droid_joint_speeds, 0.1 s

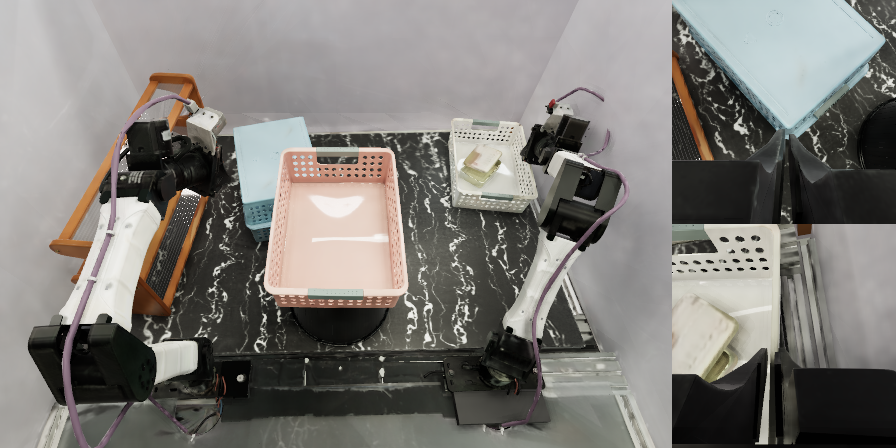R joints -26 134 100 4 -18 -3, 585 -528 80, 87 -8 -49, -14 -99 -9, 7. L joints 1 69 69 -36 27 17, 338 242 273, 74 -43 -51, -49 -87 1, 0. Camera -199 21 864, 57 0 -82, -2 -100 -1

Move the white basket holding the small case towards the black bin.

[0.21, -0.59, -0.58, 0.04, 0.19, 0.11, 1.00, 0.00, 0.00, 0.00, 0.00, 0.00, 0.00, 1.00]
